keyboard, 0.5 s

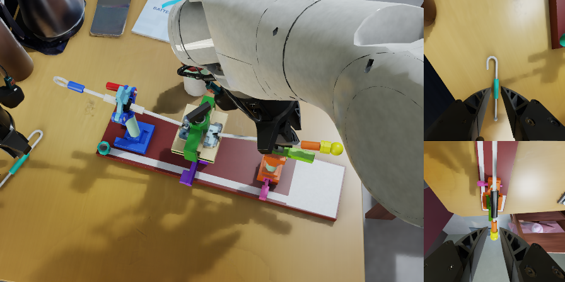R 134 632 295, 47 87 -12, 23 1 97, 22. L -372 791 331, 0 100 0, 86 0 -51, 29. Camera 834, 0 91 41, 100 0 0

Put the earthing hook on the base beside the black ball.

R> x1 L> d1 f17 s1
